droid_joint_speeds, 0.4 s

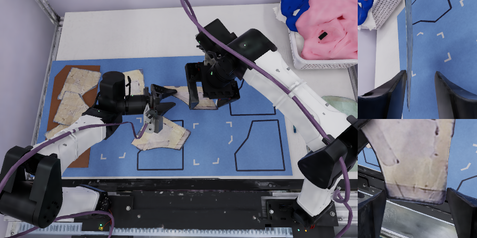R joints 39 111 113 -75 -11 30, 283 -16 192, 9 34 -94, 20 -93 -32, 79. L joints -16 86 40 13 61 80, 320 82 134, 15 -95 -27, -67 10 -74, 36. Camera 4 6 849, 33 7 -94, 3 -100 -7

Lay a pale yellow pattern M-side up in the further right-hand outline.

[-0.01, 0.01, 0.00, 0.00, -0.01, 0.00, 0.18, 0.00, 0.00, 0.00, 0.00, 0.00, 0.00, 0.59]
